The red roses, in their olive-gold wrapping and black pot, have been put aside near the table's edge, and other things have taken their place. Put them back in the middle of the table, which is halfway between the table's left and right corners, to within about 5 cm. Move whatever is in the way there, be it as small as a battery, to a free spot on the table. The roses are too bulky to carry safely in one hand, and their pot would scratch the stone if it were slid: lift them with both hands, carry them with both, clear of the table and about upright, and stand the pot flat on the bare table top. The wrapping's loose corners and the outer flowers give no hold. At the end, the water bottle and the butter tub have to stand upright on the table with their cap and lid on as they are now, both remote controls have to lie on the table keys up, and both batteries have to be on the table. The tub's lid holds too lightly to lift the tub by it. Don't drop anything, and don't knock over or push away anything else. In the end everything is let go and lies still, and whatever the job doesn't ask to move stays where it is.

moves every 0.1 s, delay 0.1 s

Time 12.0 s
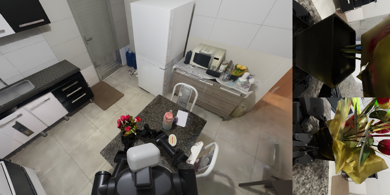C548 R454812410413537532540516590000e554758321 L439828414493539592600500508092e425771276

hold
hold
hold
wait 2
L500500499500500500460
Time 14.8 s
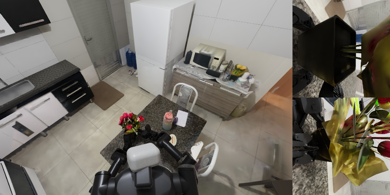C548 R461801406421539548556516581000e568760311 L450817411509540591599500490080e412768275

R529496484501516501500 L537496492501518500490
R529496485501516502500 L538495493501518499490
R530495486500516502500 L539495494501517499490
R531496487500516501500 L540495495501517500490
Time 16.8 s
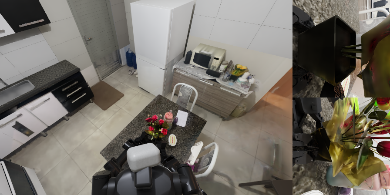C548 R520811394489538592599516505000e573765264 L516828406578540547552499415080e429762307

R502504498 L503502500e499495508
R503502494 L501502500
R503501495
R503501498
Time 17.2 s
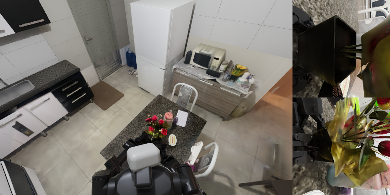C548 R520812394488538592598517506000e573765264 L517828407579539547551500414080e430760310

R503501499
R503501499
R503501500
R503501500
R502501500
R502501500
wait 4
R505497488 L501500500500500500514
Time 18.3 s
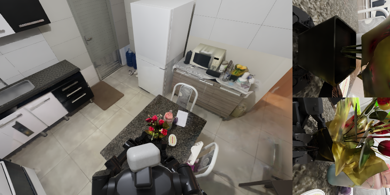C548 R520812394489537592598516506000e574765263 L517828407579539547551500414080e430760310

R509494476 L502500501500500500513
R510491464 L490498494500500500511
R509487458 L480494487501500500506
R508486455 L472493484
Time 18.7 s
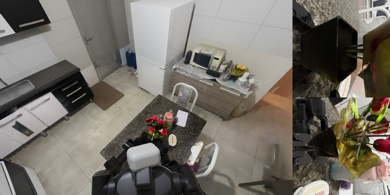C548 R524809383489537592599516505000e579760255 L514829405579539547551499414092e427761308

R507485454e513475463 L473491483
R505489464e508480470 L471485483
R504493474 L469481482
R502495488 L469475482
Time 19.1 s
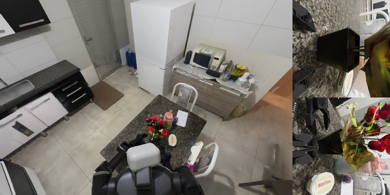C548 R526804367489537592599516506000e583752243 L502826398579540547551499414092e413762299

R500498496 L470472482
L477477487
L484483491
L494490496
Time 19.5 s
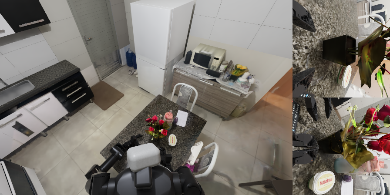C548 R526803365489538592599516505000e584751241 L491818391579540547552499414092e399759292

L499494500
L501495502
L501495502
L501495502
L501495502
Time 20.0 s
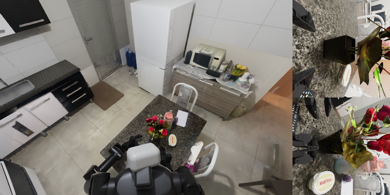C548 R526803365489537592599516506000e584751241 L490817390579540547551499414092e397758291

L500497502
L500498501
hold
hold
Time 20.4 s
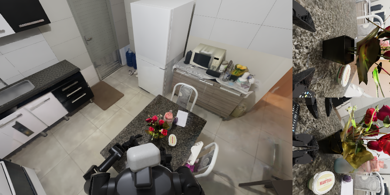C548 R526803365489537592599516506000e584751241 L490816391579539547551500414092e397758291

hold
hold
hold
hold
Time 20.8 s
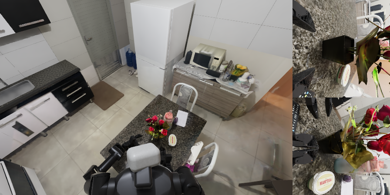C548 R526803365489537592599516506000e584751241 L490816391579539547551500414092e397758291

hold
hold
hold
hold
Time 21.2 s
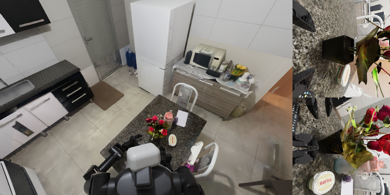C548 R526803365489537592599516506000e584751241 L490816391579539547551500414092e397758291

hold
hold
hold
hold
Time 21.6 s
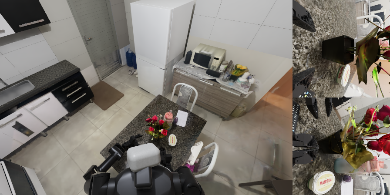C548 R526803365489537592599516506000e584751241 L490816391579539547551500414092e397758291

done
